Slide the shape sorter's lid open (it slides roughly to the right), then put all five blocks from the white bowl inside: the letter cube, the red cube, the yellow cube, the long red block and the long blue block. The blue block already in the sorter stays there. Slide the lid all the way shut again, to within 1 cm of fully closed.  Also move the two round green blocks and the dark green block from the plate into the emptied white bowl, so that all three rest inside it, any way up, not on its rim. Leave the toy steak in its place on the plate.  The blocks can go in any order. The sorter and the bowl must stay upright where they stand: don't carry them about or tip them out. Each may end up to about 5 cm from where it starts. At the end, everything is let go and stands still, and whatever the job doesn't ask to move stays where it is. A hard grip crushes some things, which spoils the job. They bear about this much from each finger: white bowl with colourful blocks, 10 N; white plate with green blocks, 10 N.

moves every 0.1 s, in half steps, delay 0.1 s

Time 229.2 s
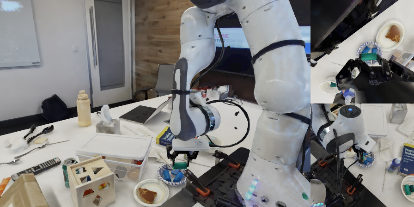C519 R534634425498600507400499497060e547468406

R582472551496494500490
R580474553496494500490
R578474557496494498490
R576476559496494498490
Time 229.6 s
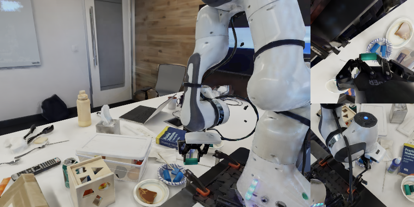C519 R546632431499600503400499496060e557465410

R572476567496492500490
R567478573498492500490
R567480581500494500490
R565482582502494500490
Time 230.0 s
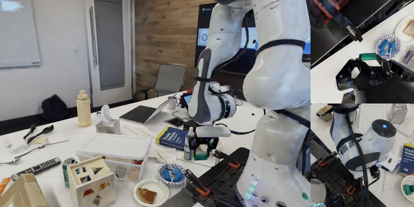C519 R558631437500600498400500494060e567463412

R561484586502494500490
R559486588502494502490
R557488592502494502490
R555488594502492502490
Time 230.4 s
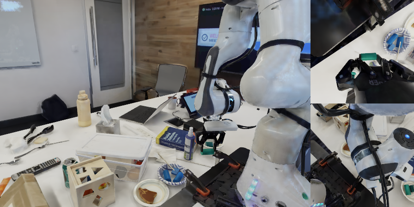C519 R569629447501600496400501493060e575462413

R546492598502492502490
R538494600502492502490
R532498601502494502490
R530504603502494502490
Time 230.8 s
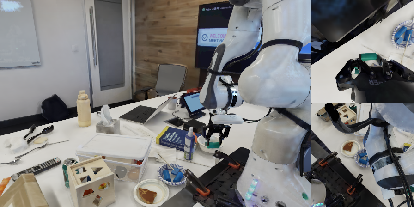C519 R580627460501600495400501491060e583462414

R515508579504494502490
R511512576502494502490
R505512570502494502490
R505512572502494502490
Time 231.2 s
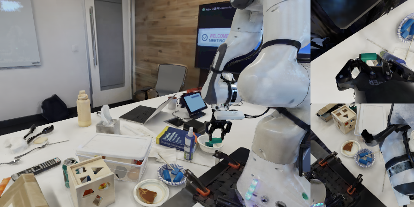C519 R586627470501600495400501490060e586464417

R500510560504494502490
R498510554504494502490
R494510550
R492510548
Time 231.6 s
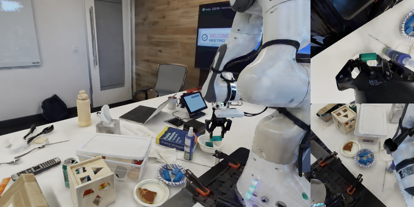C519 R588627476501600494401501489060e587466419

R492508546
R492508544
R492508542
R491508540
